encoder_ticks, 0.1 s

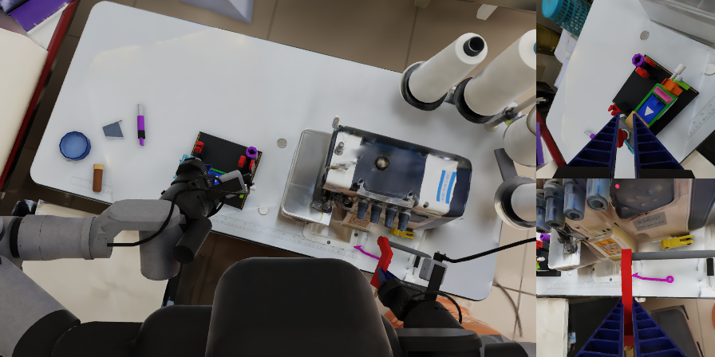R joints -10 -96 97 -145 61 50 65, 130 -252 132, 61 24 -76, -23 -86 -46, 12. L joints -50 65 -73 -140 17 72 67, 343 121 177, 57 -24 -79, -82 -31 -49, 19. Camera 145 -1 1159, 18 0 -98, 0 -100 0
1934,959,3148,401,2744,2616,2788,12,1479,2786,1222,453,2238,2868,2813,19

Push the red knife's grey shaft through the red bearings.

1922,940,3145,393,2750,2572,2808,0,1527,2785,1223,440,2171,2859,2808,20
